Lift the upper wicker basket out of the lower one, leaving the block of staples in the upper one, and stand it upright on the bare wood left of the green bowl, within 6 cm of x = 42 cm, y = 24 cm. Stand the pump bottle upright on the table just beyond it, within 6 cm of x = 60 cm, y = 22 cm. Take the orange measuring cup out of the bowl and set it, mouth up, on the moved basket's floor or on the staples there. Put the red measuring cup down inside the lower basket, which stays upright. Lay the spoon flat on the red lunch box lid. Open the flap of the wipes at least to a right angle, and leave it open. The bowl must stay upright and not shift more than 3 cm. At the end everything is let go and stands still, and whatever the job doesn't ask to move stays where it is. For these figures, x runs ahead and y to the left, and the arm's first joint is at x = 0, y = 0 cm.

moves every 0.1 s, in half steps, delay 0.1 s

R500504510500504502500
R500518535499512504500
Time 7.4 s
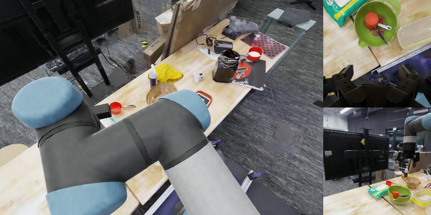C559 R457619274500600497597501525085

R504538574500526510500
R514562622501544516500
R531586667502560523500
R557606706503574529500
R591622732505586533500
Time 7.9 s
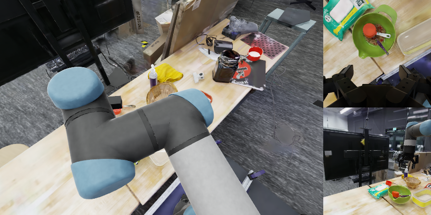C559 R458626290492600499599508506085

R581600684504568527500
R611606689506574527500
R639608685509578530500
R618588643508562524500
R646592644510568524500
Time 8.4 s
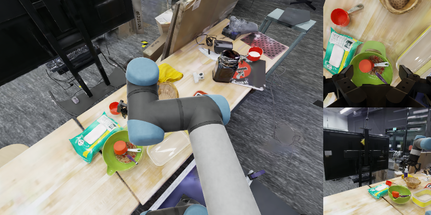C559 R474642320478597509592524468085

R664594635512568524500
R684596626514572525500
R686590610514568525500
R670578585513560520500
R633560557510546516500
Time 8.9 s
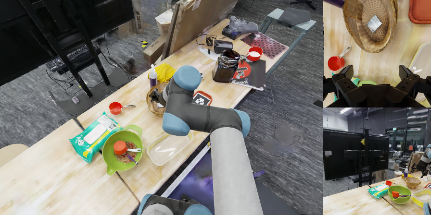C559 R499654340472593525572537441085

R588540533506530511500
R552526517503518507500
R525516506501510504500
R512512502
R504508499
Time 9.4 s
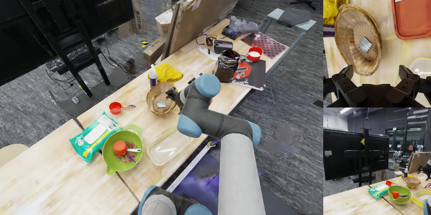C559 R509659344471591531562542434085

R502508498
R500506498
R500504498
hold
hold
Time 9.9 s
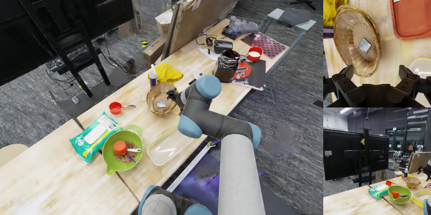C559 R510660344471590531561543434085

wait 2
R496522510500496500500
R486570526500492500500
R475616540500486498500
R469628541500486498500
R474604532500488498500
R481570519500492500500
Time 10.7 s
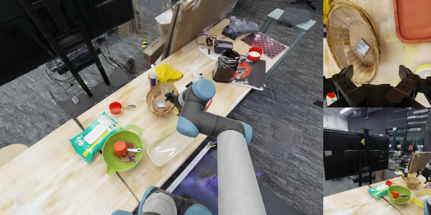C559 R507672349470591530565542436085

R488538510
R493518505
R496508501
R498504502
hold
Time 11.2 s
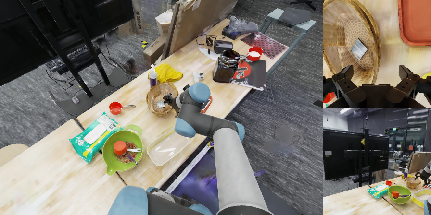C559 R506677350469591529566542437085

hold
hold
hold
hold
R500498500500500500460
R500498500500500500460
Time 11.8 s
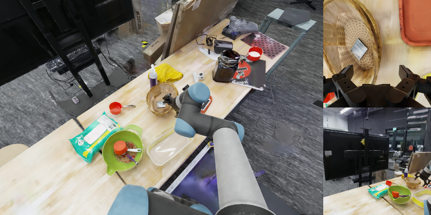C559 R506677350469591529566542438085

R500498500500500500460
hold
R500498500500500500460
R500498500500500500460
R500498500500500500460
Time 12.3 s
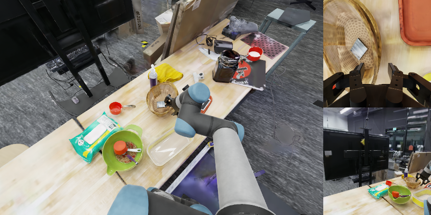C559 R506677350469591529566542438045

R500498500500500498460
R500498500502500498468
R500498500502500498482
R502498500500500500494
R500502500500500500495
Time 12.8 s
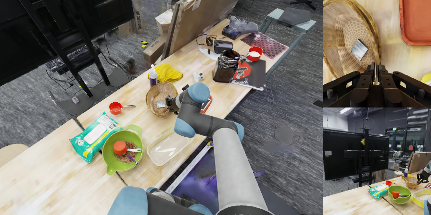C559 R506677350469591529566542438005

hold
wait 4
R503476496
R503450492
R505406483
R508370477
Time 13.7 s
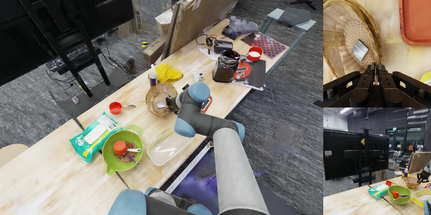C559 R506674349469591529566542438004

R502352454
R495344432502498500496
R470352412502488500496
R446362398502480500496
R451396419502482498496
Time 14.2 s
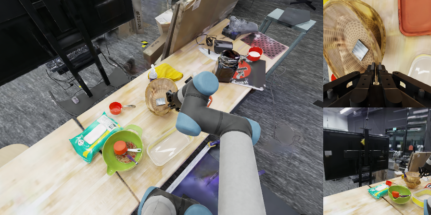C559 R504653340468591528568542439004

R437404415502478498496
R427404413502474498496
R415398403502470500496
R406392395502468500496
R427414417502474500496
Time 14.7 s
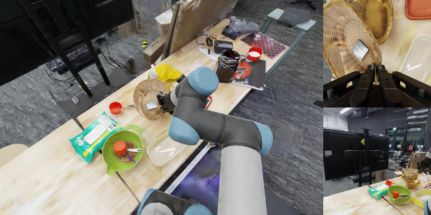C559 R494639326465591524575542449004

R423412414502474500496
R422410410502472500496
R413400400502470500496
R406392393502468500496
R425414415502474500496
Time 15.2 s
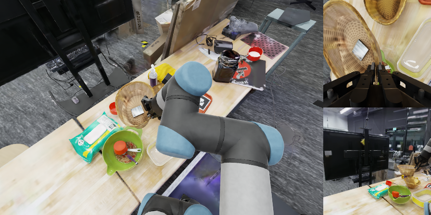C559 R482626313462591518582542460004

R423412412502474500496
R422410410502472500496
R415402403502470500496
R408396395502468500496
R417406403502470500496
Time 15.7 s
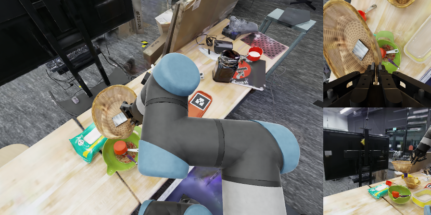C559 R469613299460591513587542473004

R427416415500474500496
R449440439500482500496
R468460460500490500496
R484476477
R492486488
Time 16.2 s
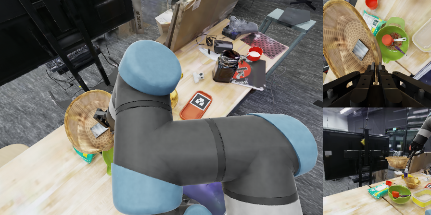C559 R461603289459591508589542482004

R495492495
R498494498
R498494498
hold
hold
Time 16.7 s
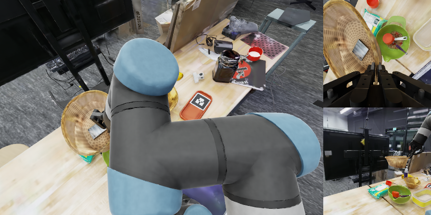C559 R460602288459591508589542482004

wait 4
R496508501500498500496
R482528501500492500496
R460560497500486500496
R431600490500478500496
R405642474500470500496
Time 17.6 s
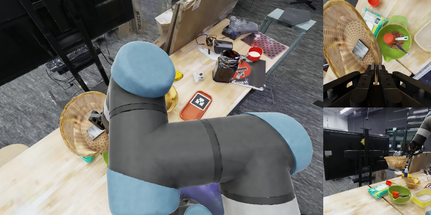C559 R457606288459591507590542486004

R381678450500462500496
R367708419500456500496
R395670426500464500496
R395684397498462500496
R402694368498460500496
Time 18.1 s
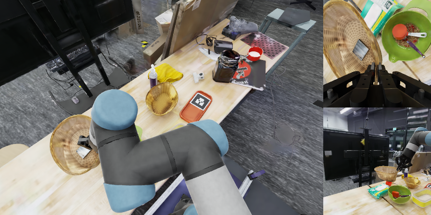C559 R440631280458591499591542504004

R425656388498468500496
R430670359498466500496
R446672339500464500496
R459678321500462500496
R473640356500470500496
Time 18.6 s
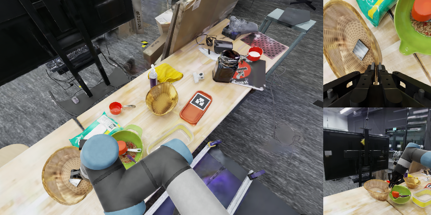C559 R429657259458590491588543520004

R487628358500472498496
R498606376500478498496
R505584399500482498496
R506560430498488500496
R505538456498492500496
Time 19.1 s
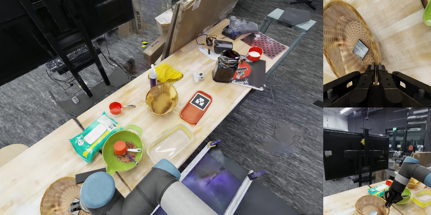C559 R427673240460591486585542531004

R504522476
R502512488
R501508494
R503506496
R502504498
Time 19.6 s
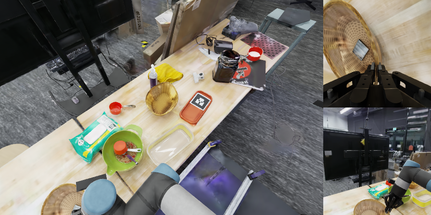C559 R428675238460590485584543533004

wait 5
R500502500
R500504500502502498496
R500504500
R500506502
R498506500
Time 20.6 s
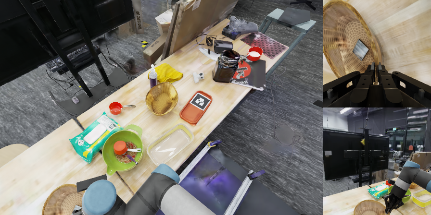C559 R428676237461591485585542533004

R498506500
R498506500
R500506500
R500506500
R500500500
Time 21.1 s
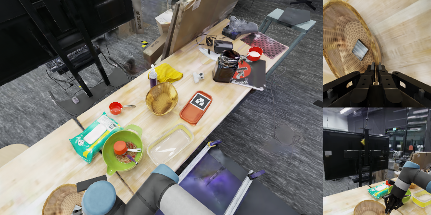C559 R428677238461591486585542532004

hold
hold
hold
R500500500500500500526
R500500500500500500526
R500500500500500500526
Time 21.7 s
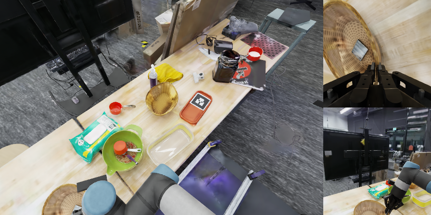C559 R428677237461591486585542532004

R500500500500500500526
R500500500500500500514
hold
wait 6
R509474506
R520448512
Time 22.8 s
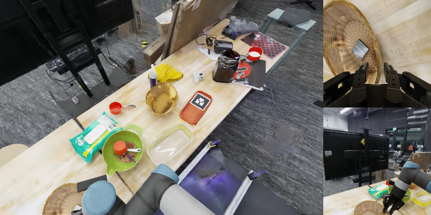C559 R428677237461591485585542532030

R524436524508502501512
R525430535516506501512
R520434548526508500529
R517438558536512502529
R514442563540514501534
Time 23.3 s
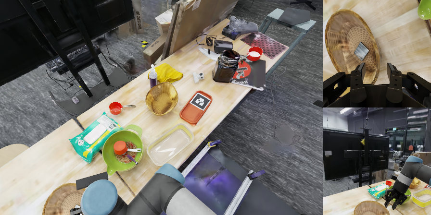C559 R431668242461592493586539533042

R511446567544514501533
R508458552534512502520
R504470537524508502516
R501482520514506502500
R500490510506502501500
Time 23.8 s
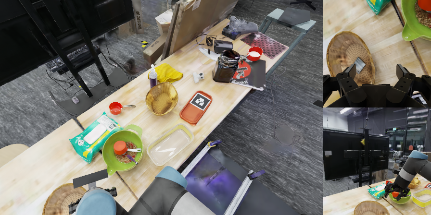C559 R432662250460591512588534535075

R499494506
R499496504
hold
hold
hold
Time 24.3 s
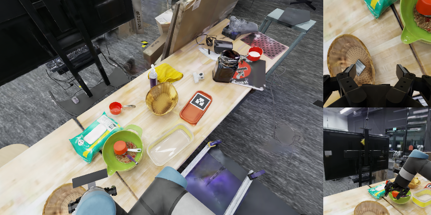C559 R432661250460591513587534535075

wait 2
R506506525506502501500
R521518593518508501500
R550532675535516498500
R588544740550522494500
R582540704542520493500
R606540704542522489500
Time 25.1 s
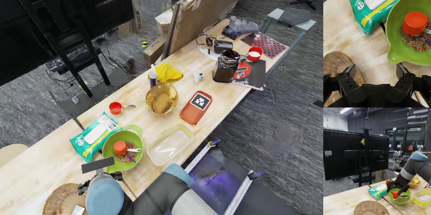C559 R438664272462588529590528534075

R599532660535518487500
R577524612524514490500
R553518570515508492500
R531512536507504495500
R515508517
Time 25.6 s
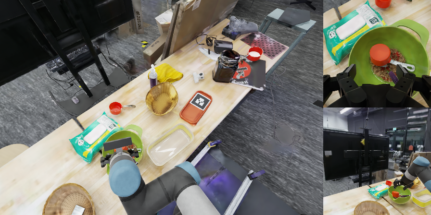C559 R449667291468584544593519531075

R507508505
R504506501
R502506500
R500504498
hold
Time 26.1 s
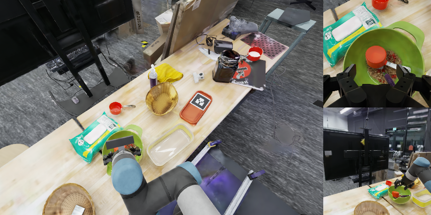C559 R450668292469584544594518530075

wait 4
R495506505
R487526520
R475554538502500500500
R465582553504498503500
R460602556
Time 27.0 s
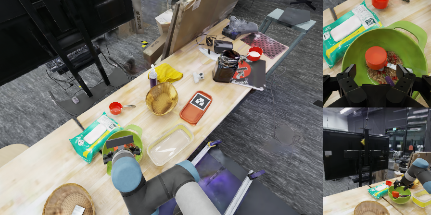C559 R448672295469584544593518530075

R463606551
R471592538504498503500
R480566525
R489540514
R495522507
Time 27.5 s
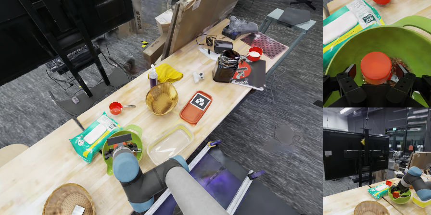C559 R444685301468583545593519532075

R497510504
R498504502
hold
hold
hold
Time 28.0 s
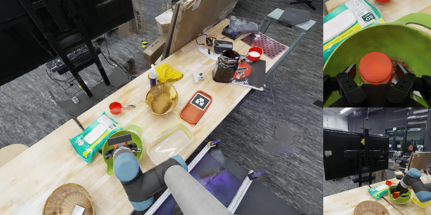C559 R443687302467583546593519532075

hold
hold
R500498500500500500460
R500498500500500500460
R500498500500500500460
hold
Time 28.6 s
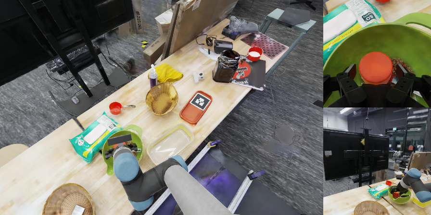C559 R443687301467583545593519532061

R500498500500500500460
R500500500500500500460
R500500500500500500460
R500500500500500500460
hold
